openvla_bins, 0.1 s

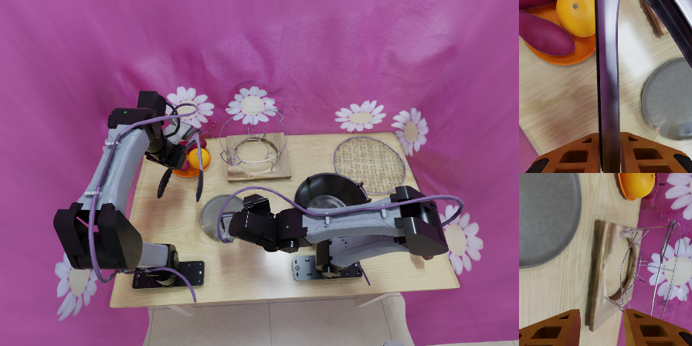R -26 92 790, -32 -34 88, -16 -90 -41, 24. L -237 -33 785, 10 29 95, 92 34 -20, 8. Camera 848, 1 -55 -84

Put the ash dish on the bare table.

135 121 127 128 131 132 66 128 128 128 128 128 128 0
